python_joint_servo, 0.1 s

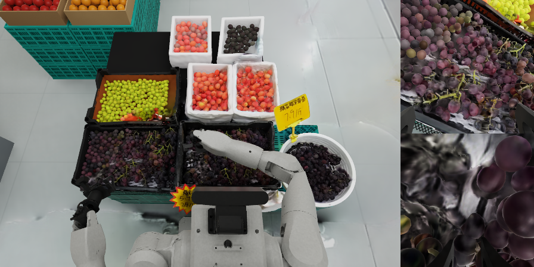R joints -54 -17 82 84 37 -53 86, 524 78 69, 6 -10 -99, 97 24 3, 23. L joints -53 22 51 -132 78 46 -7, 288 534 245, 80 1 -60, 31 -86 40, 89. Camera 63 59 1325, 40 2 -91, 2 -100 -2
right.servo_j([-0.940, -0.292, 1.426, 1.462, 0.651, -0.929, 1.509])
right.gripper.move(0.023)
left.servo_j([-0.928, 0.389, 0.887, -2.306, 1.368, 0.804, -0.130])
left.gripper.move(0.089)

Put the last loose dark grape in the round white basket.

right.servo_j([-0.933, -0.294, 1.424, 1.465, 0.649, -0.913, 1.494])
